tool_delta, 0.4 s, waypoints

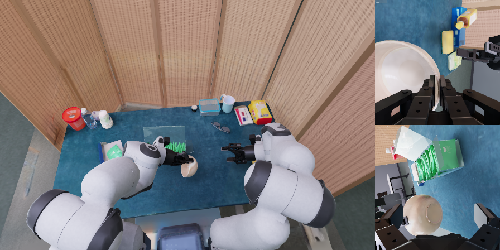R 208 1018 517, -87 46 16, 42 88 -21, 85. L 24 998 472, 83 55 10, 54 -84 8, 5. Camera 1228, 1 82 57, 100 -2 0

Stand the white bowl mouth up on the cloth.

R530506453469527515501 L497490509543500501495
